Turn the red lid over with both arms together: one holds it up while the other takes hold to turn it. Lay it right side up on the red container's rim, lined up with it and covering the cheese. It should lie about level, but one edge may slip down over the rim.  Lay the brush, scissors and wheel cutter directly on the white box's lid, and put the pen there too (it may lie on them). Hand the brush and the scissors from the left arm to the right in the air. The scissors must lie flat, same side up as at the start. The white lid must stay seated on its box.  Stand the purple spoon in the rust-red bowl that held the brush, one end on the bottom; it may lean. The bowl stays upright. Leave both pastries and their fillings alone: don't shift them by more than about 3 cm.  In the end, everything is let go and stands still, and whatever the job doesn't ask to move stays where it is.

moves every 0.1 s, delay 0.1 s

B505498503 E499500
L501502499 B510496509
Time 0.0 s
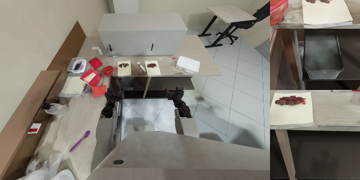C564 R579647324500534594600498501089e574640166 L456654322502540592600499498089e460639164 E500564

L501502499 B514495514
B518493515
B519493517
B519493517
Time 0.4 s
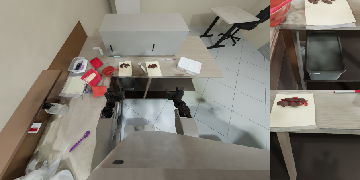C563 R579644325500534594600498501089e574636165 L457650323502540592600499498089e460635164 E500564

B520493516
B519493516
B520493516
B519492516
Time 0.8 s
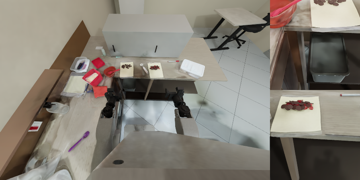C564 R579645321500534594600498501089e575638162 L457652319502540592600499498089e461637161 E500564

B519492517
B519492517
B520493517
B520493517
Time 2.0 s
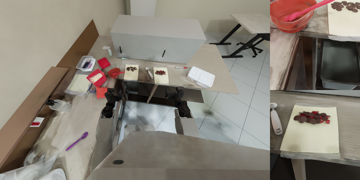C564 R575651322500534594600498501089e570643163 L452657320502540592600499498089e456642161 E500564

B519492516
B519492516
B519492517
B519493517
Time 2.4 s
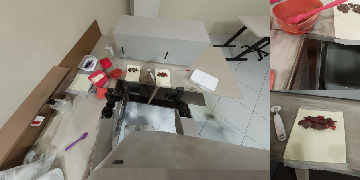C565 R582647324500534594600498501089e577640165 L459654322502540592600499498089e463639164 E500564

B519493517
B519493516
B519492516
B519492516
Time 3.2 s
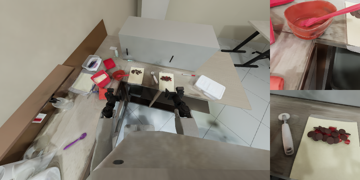C564 R575647323499534594600498502089e571640163 L452653320501540592600499499089e457639161 E500564

B519493516
B519493516
B519492517
B519492517
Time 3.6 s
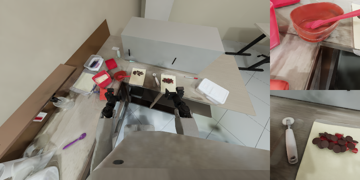C564 R576651329499534594600498502089e572643170 L453657326501540592600499499089e458643167 E500564

B519492517
B520492517
B520492516
B519492516
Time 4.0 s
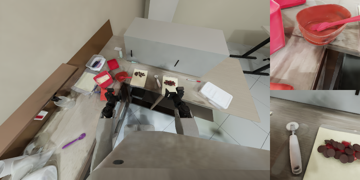C565 R579651324500534594600498501089e573644165 L456658323502540592600499498089e459643165 E500564

B519492516
B519492516
B519493517
B519493517
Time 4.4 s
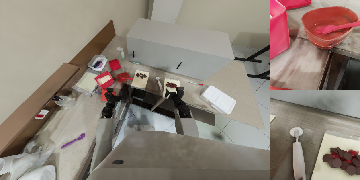C565 R572646327499534594600498502089e569638168 L450652324501540592600499499089e455638166 E500564

B519493517
B519493517
B519493517
B520493516
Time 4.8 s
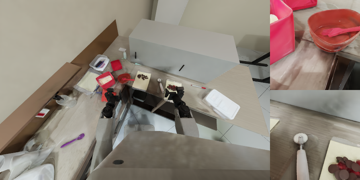C565 R579644324498534594600498503089e577637165 L456651320500540592600499500089e463636162 E500564

B515495512
B510497506
B506498503
hold
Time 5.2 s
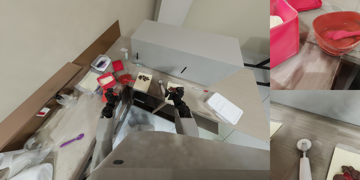C564 R578647326500534594600498500089e573640166 L455654324502540592600499498089e458639166 E500564

hold
hold
hold
R499506502497500500461 L502499502499503502460
R498511505494499500461 L504498504498507503460
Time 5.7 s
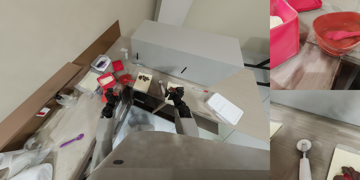C563 R580647325502536593600498498076e571640167 L457653326505540592600499495075e454639169 E500564

R497519509490498500474 L507496508497512506471
R495522513488497500495 L508494511497515508492
R494526516486497499500 L510493513496517509500
R494527517485497499500 L510492513496518510500
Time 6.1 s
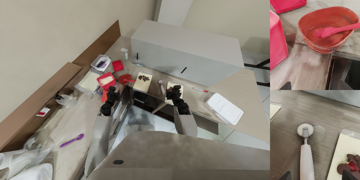C563 R579657328500551586600499501049e573642174 L462652329519546587597507476045e442639175 E500564

R494528517485497500500 L510492514496518510500
R494527517485497500500 L509492514496518510500
R494528517485497499500 L508493515496518510500
R493528517485496500500 L508493515496518510500
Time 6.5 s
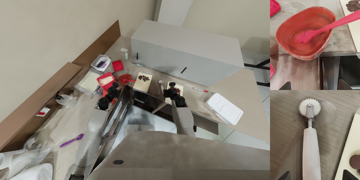C563 R576669333497569572600499505049e578645186 L467650333534554577586515451045e423638187 E500564

R496522515490497500500 L507493514496517510500
R503521513492498498500e563494529 L506492514497516510500
R507522512494499497500e546494524 L507492514497517510500
R508521512497499497500e528496519 L507493515496518510500
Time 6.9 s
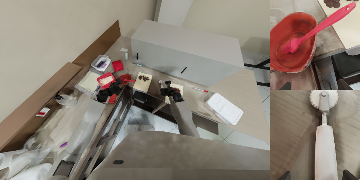C563 R574678337493576564600502508049e590646195 L473648337545562564569521431045e407633204 E500564

R505513510 L505491516496517510500
R499509506 L503490517497515510500
R498505503 L504490517497516510500
R500503501e512497504 L506491516497517509500
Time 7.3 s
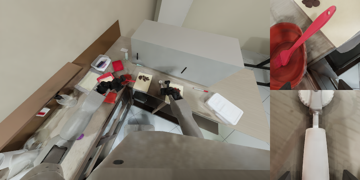C563 R575682340495577564600500509049e597645199 L477646340550572548548523415045e396626222 E500564

R500500502500500500460e516496505 L506490518497519510500e480474554
R500499502500500500460 L507488519497520510500e485474556
R505498503501501499463 L508488519496520511500e489474557
R502499502501501499476e512496504 L508488520496521511500e494475558
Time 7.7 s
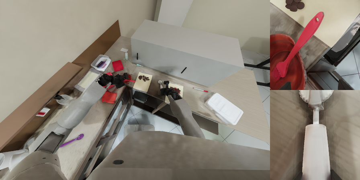C563 R575682340495577564600500508025e600644199 L481645343552579534528522406045e391619237 E500564

R499500500500500500476e517495505 L509487521496523512500e499474561
R499500500500499500476 L510487522495525513500e504474564
R505498502 L511486523495526514500e509474567
L512485524494527515500e513474568
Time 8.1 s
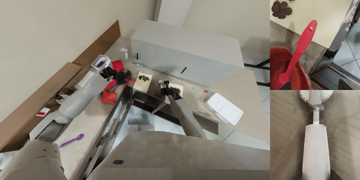C563 R575682341495577564600500508025e603643200 L484644346549585520506519402045e392614251 E500564

R498500500e519494506 L513484525494529515500e519473570
Re523492507 L516483525493530515500e524472572
R503499500 L516484525494530515500e526471570
R507499502 L514484524494528514500e525470565
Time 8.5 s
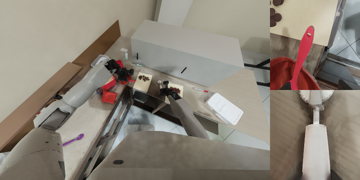C563 R575681341495576564600500509025e607641201 L488642350543590504482513403045e396608265 E500564

R498501499 L512484523495525513500e523470559
R494503497e520492507 L509486519497518510500e516473545
R497501498e524490509 L507487517498515508500e513474538
R504499501 L506488514499512506500e511477531
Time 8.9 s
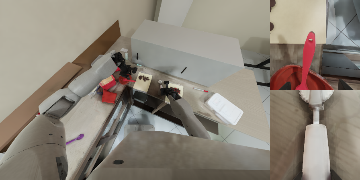C563 R571682340492576564600502510025e610640202 L491640354531595491460505409045e401602278 E500564

R509498503 L506489513499509505500
L506491510499508504500
R493503497e519491508 L506495507499507503500
R497502498e519491508 L504500502499504501500e501487511
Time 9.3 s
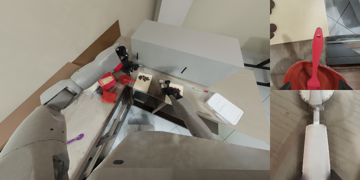C563 R574682340494577564600501507025e614638204 L493636358525596487449501414045e404596286 E500564

R504498501 L502501501e497489506
R508499502 L498499502
R498502498 L496494506
R493503497 L497497503
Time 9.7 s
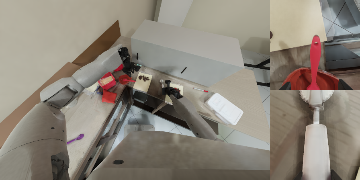C563 R576681341495576564600499508025e617637205 L494638357524596485448500415045e405594288 E500564

L498500501
R501499501
hold
hold
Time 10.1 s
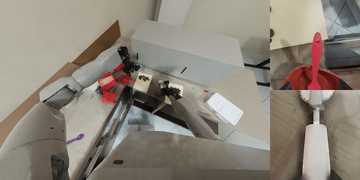C563 R574682340494577564600500508025e617637205 L494638357524596485448500415045e405594288 E500564

hold
R501488497 L501511498500501500500
R501476494 L503522497
R505466491499497497490e522488502 L505530496500502500500
R508465490498495495490e532481507 L507537492499503500500e503504499
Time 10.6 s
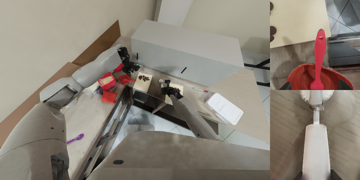C563 R575674339495576564600500508025e621635205 L493642359524596487448502415045e405595288 E500564

R518475492496491488490 L510538490499504500500e504504500
R524479497496489484490 L508533493499503500500
R528483499496488483490e556456530 L507524499
R530484497495488483490e565441536 L507522499500501499500
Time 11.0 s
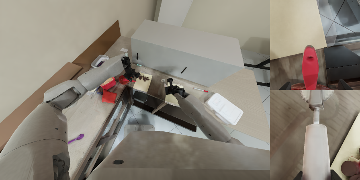C563 R581667336500581558597485522025e634626210 L495657355523596485445500417045e406598286 E500564

R538485493496488486490e566433528 L507520496
R548483491496488486490e566425520 L506520495
R554483488496488487490e564419513 L506520494
R558485484497490491490e562413506 L505512496
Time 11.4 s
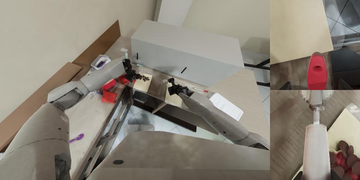C563 R589664334503583555592476532025e650611215 L496663355524596485445501417045e408600286 E500564

R560487480497491494490e559408499 L505505497
R555490480498493496490e551414497 L504501499
R558491478498493498490e547409493 L503501499500501500460e500496503
R560491476499494500490e543406491 L503501499500501500460e500496503
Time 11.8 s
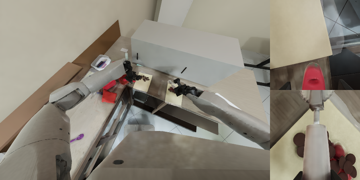C563 R600662330502584554589474538025e662593215 L497665354524596485444500417032e409601286 E500564

R558492477499495501490e537409490 L502499499500501500468
R559494474499495502490e532406491 L502498501500500500483
R560495472499495503490e527404493 L501500500500500500483
R560495471499495503490e522403496 L501501499500500500483
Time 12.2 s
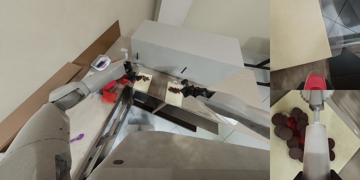C563 R612659326497583556588476541025e670573213 L497666354523596484444500417018e409600286 E500564

R561495471499495503490e517403499
R564492473499496504490e511404501
R568485480502496503490e507406504
R567491474500496503490e502412506
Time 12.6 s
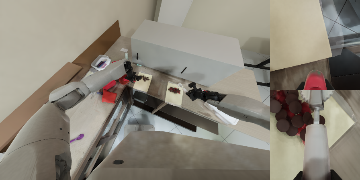C563 R625657320492582556587479544025e674552212 L497665354523596484444500417018e409600286 E500564

R563497468498495504490e499422506
R561497470498496503490e496432506
R560494474499496503490e495442505
R555493479499497502490e494455504
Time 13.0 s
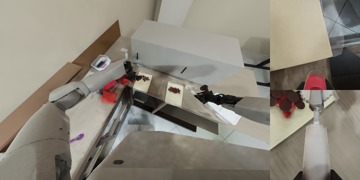C563 R642657311483582555586485549025e675532213 L497665354523596485444500417018e409600286 E500564

R548495482499498501490
R539496485500498502490
R529498486500497503490
R533499484499498502490
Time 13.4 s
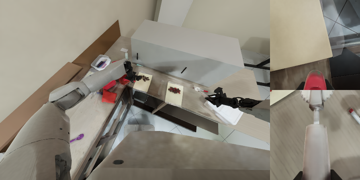C563 R658655304479581554585488551025e673520214 L497665354523596485444500417018e409600286 E500564

R535497485499498502490
R537496485500498502490
R539497485500498502490
R536498485500498503490
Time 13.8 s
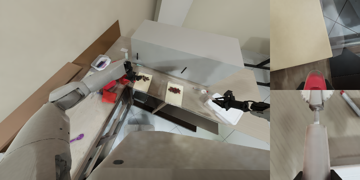C563 R670654298473580554584492554025e672518213 L497665354523596485444500417018e409600286 E500564

R536498485500498503490
R536497485500498502490 Le498495502
R536498485499498502490 Le498495502
R535498485499498503490 L500498502
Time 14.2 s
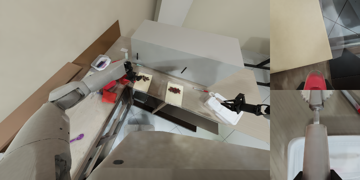C563 R684653291468579553582495557025e672518212 L498666353523596484443500418018e409600287 E500564

R533498486500498503490 L499499501
R522501489
R517502491499499502490
R514500492
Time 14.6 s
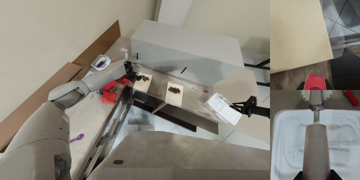C563 R694652286464578551581498559025e673520211 L498665354523596484443500418018e409599287 E500564

R517499494500499501490
R513499494
R510501494
R508500495500500501490
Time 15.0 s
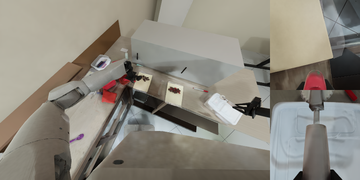C563 R699651284464578551580498560025e673522211 L498665354523596484443500418018e408599287 E500564

R508500496
R507501495500499502490
R507501496
R507500497
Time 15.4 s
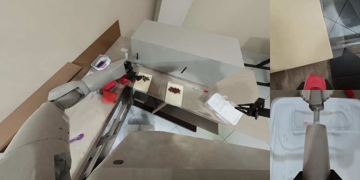C563 R702651283462577551580500560025e673523211 L498665354523596484443500418018e408599287 E500564

R504500497
R501500498
hold
hold
